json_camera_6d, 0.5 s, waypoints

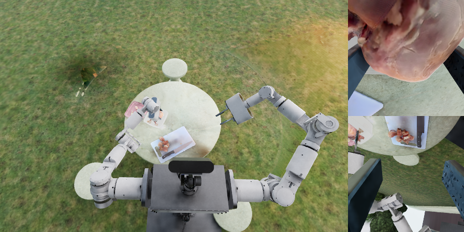R 290 20 1146, -67 46 58, 40 88 -24, 51. L -109 -11 1455, 23 27 94, 13 -96 25, 64. Camera 1355, -2 -50 -87
{"right": {"position": [0.290, 0.020, 1.146], "rotation": [0.627, -0.073, 0.776, 0.402, 0.883, -0.242], "gripper": 0.051}, "left": {"position": [-0.109, -0.011, 1.455], "rotation": [-0.966, -0.062, 0.251, 0.126, -0.961, 0.247], "gripper": 0.064}}

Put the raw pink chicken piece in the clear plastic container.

{"right": {"position": [0.290, 0.020, 1.146], "rotation": [0.627, -0.073, 0.776, 0.402, 0.883, -0.242], "gripper": 0.050}, "left": {"position": [-0.101, -0.004, 1.476], "rotation": [-0.973, -0.074, 0.217, 0.126, -0.963, 0.237], "gripper": 0.024}}
